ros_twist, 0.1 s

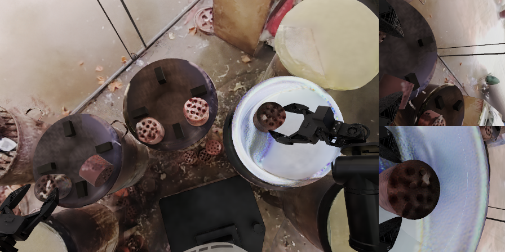R 372 -366 76, 56 50 -65, 67 -75 0, 92. L 374 447 204, 75 -31 -59, -38 -93 0, 92. Camera 275 -87 857, 21 4 -98, -28 -95 -10

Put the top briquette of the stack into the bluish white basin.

right_twist: {linear: {x: -0.012, y: -0.015, z: -0.013}, angular: {x: 0.00, y: 0.00, z: 0.00}}
right_gripper: {position: 0.092}
left_twist: {linear: {x: 0.000, y: 0.000, z: 0.000}, angular: {x: 0.00, y: 0.00, z: 0.00}}
left_gripper: {position: 0.092}
